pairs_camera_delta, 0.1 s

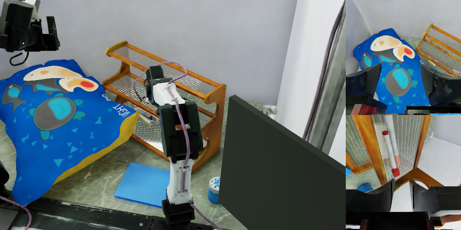R 57 6 1351, 41 26 87, 43 -90 6, 34. L -410 -231 1234, 10 -34 94, 99 1 -10, 88. Camera 1030, 0 -79 -61

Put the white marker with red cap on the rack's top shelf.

R: position x=+0 y=+1 z=+0 rotation rx=-0.2 ry=-0.5 rz=-0.1 grip=+1 | L: position x=+0 y=+0 z=+0 grip=+1
